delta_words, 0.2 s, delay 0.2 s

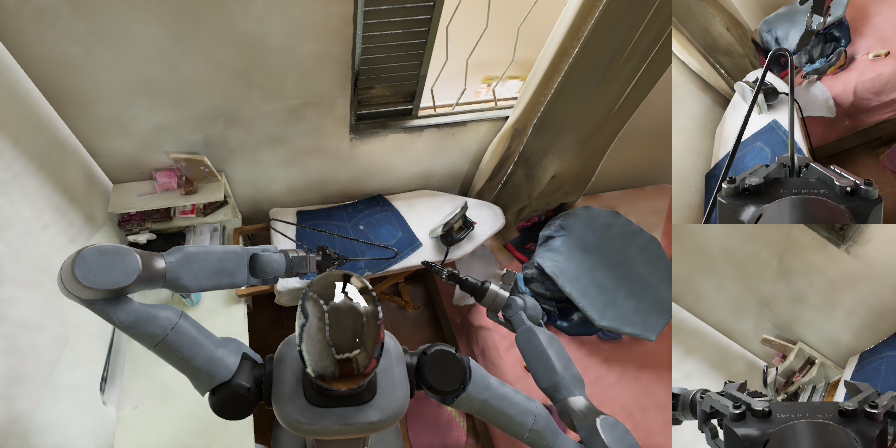R 257 955 499, -85 1 52, 30 83 47, 103. L 36 975 515, 70 61 37, 4 49 -87, 7. Camera 1485, 0 83 55, 100 0 0

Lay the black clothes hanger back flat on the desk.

R right 0 tipaway 0 open 1 L left 8 up 3 away 10 tipnear 2 ccw 2 tipright 3 close 7
